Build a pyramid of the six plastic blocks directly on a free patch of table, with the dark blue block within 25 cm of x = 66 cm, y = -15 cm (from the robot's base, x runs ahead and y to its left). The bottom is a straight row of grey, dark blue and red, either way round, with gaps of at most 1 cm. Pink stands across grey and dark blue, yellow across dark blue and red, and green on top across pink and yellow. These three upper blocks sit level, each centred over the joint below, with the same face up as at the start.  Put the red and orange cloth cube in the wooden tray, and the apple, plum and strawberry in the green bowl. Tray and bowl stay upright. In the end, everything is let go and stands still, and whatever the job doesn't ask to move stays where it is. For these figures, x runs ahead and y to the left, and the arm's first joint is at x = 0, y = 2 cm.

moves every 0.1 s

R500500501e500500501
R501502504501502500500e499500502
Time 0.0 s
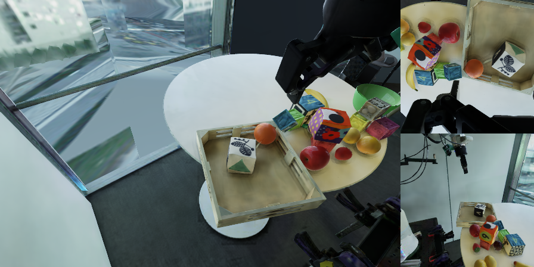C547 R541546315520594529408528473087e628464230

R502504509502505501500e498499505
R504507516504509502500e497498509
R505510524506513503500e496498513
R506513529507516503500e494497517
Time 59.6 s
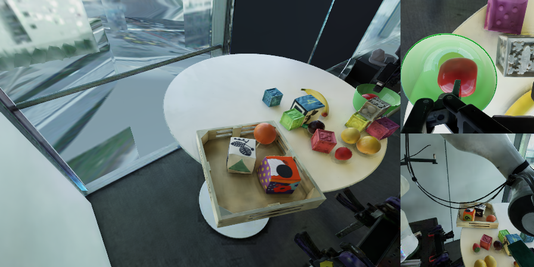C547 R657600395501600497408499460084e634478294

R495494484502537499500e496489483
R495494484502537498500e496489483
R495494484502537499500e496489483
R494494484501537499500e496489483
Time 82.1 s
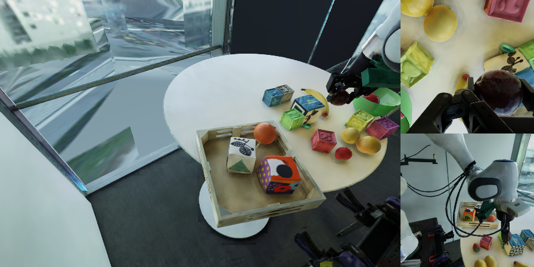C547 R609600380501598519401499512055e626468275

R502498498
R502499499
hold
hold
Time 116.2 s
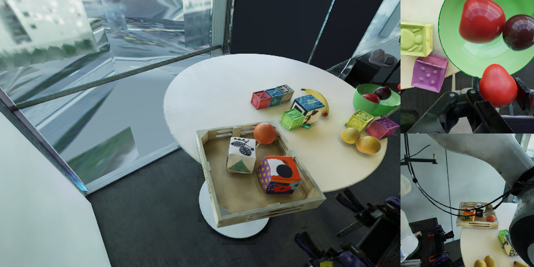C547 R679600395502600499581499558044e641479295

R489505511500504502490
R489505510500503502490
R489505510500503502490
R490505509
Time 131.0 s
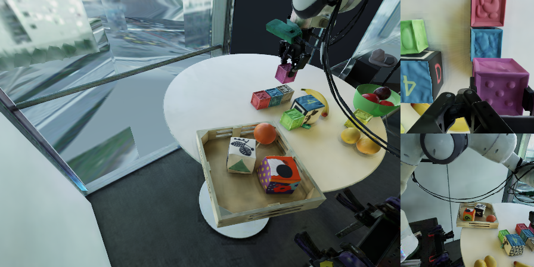C547 R582600425502600500468501595050e615501314

R497501501
R497498499
R498498498
R499498498
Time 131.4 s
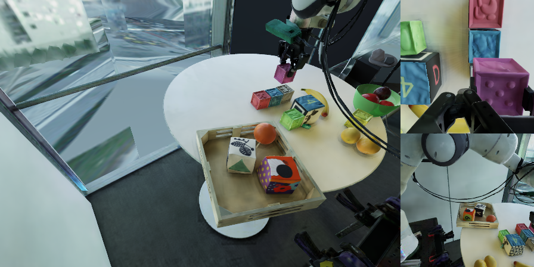C547 R581600426501600500467501595050e615502314

R500499498
R500499498
R500499498
R500499498
R501499498
R501499498
R501514498
R501529498
R501528499
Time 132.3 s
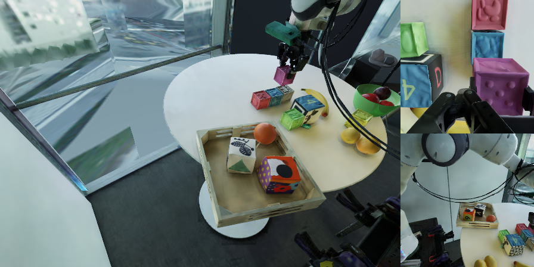C547 R581603425501600498467502595050e615502315

R500528502
R500524504
R500520505
R500519505
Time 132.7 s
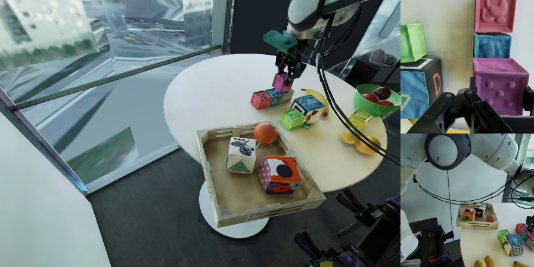C547 R581609424500600497467503594050e615504316

R500514505
R500511505
R501507506
R501506506
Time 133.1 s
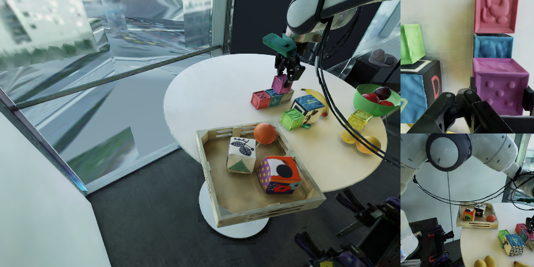C547 R581611424500600497467503594050e615505316

R501505506
R501505506
R501505504502500500537
R501504502501500499537
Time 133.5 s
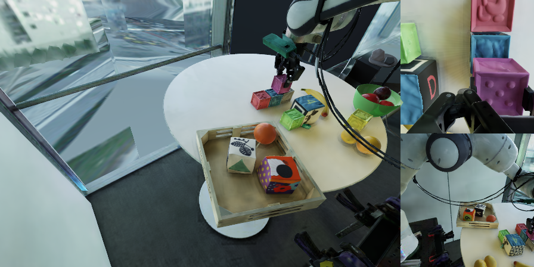C547 R581612425500600499468501595053e615505316

R500503501501500499537
R500501500500500499531
R500479500500500499523
R500458500500500499514
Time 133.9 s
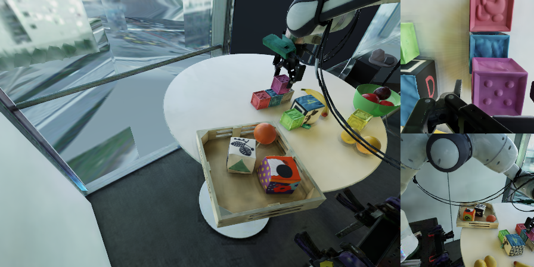C547 R581611426500600500468500595084e615505316

R503445497500500499505
R507439492
R517439484
R526442478
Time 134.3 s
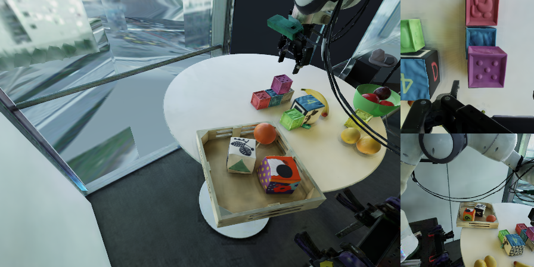C547 R582595427501600502468498595087e616499313

R523460478
R517476480497499500500
R509490483497499501500
R503498485496498501500
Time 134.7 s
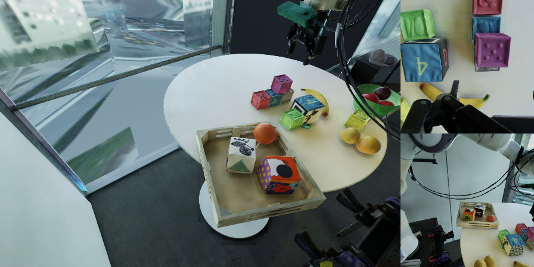C547 R587587424501600502469498595087e618493309

R501500488497498501500
R501498490497498501500
R501496492
R501494494
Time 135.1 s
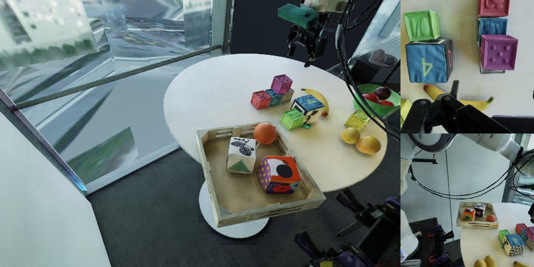C547 R587588422501600500467500595087e618493309

R501495496
R500497498
hold
R498502500
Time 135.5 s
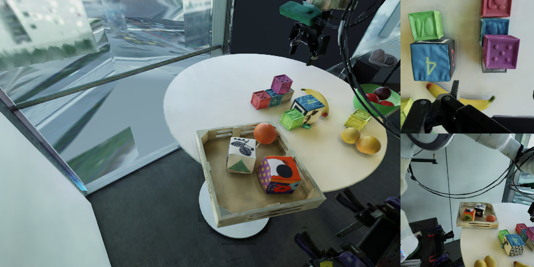C547 R587586421501600499467501594087e619492308

R499502501
R499502502
R500501502
R500501502
R500501502
R500501502
R500501502
R504503501e502500500
R518509498501498500500e506496497
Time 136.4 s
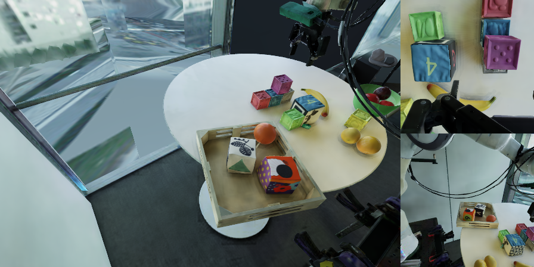C547 R588587421501600499467501594087e619491308

R539518492501494500500e513489493
R562527483501491500500e521482487
R582533470501488500500e527474479
R595536456501486500500e530468472
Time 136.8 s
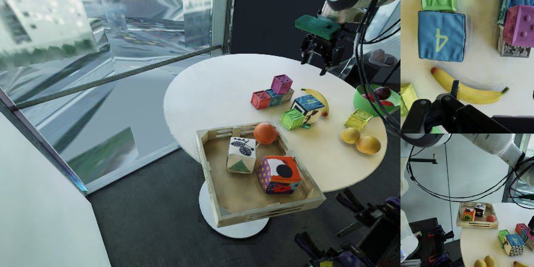C547 R605596418501600498458502591087e625489306

R598535441501485500500e529464465
R594533429501486500500e527463460
R584529422502486500500e522464457
R569523423502488500500e517467458
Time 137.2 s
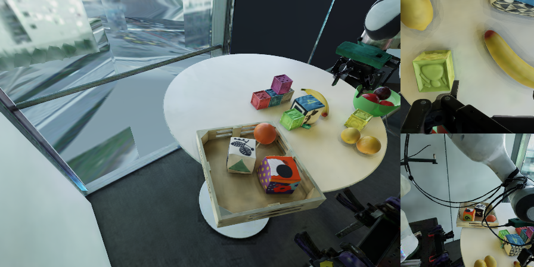C547 R635610401500600497446502584087e634482299

R552515431502490500500e511472462
R532506449503493500500e505478469
R515498470503495500500e501484477
R504493485503497500500
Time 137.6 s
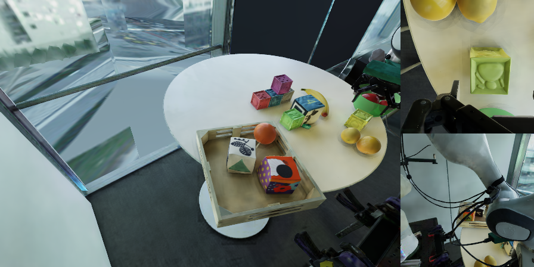C547 R646614386500600497441502580087e637477293

R500492495503498500500
R500493499
R500494501
R500495501
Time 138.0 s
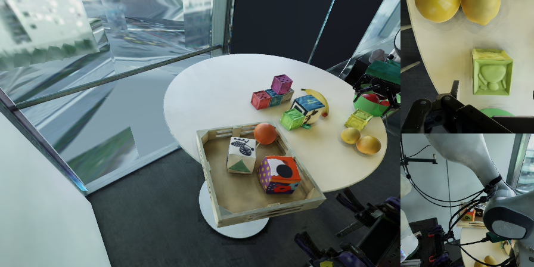C547 R645613385500600498440501580087e637476291

R500495501
R501496500
R501498500
hold
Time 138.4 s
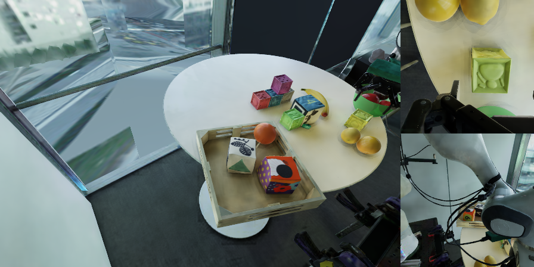C547 R645612385500600500439500580087e637475290

hold
hold
hold
hold
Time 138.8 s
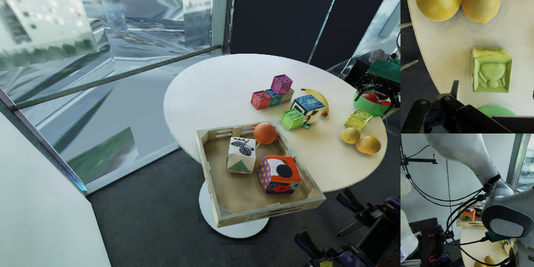C547 R646612385500600500439500580087e637475290

hold
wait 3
R500513501
R499526501
R499540501
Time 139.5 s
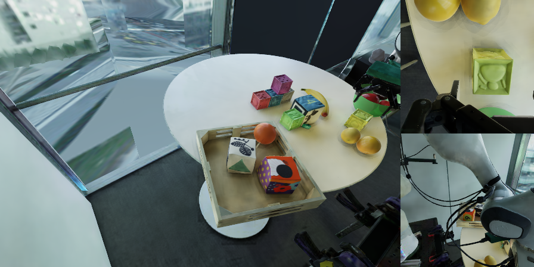C547 R645615385500600500439500579087e637476291

R499551501
R500541502
R500531503
R501519504
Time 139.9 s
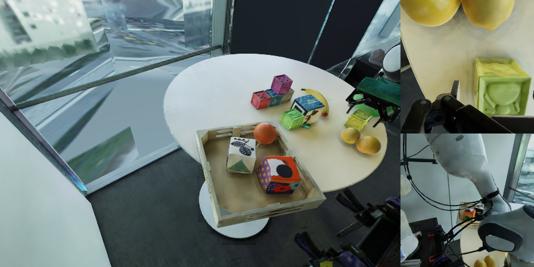C547 R645626384500600500439500580087e638481297

R501509506
R501504506
R500502506
R500503506
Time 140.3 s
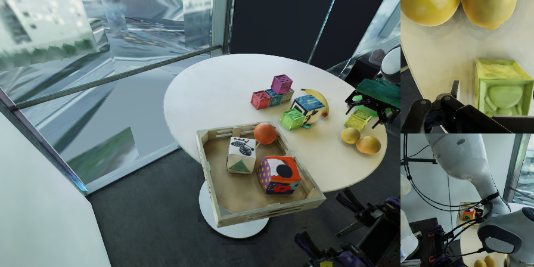C547 R645627384500600500439500580087e638481298

R500503506500499499460
R500503505500499499460
R501503505499499499460
R501503503499500499460
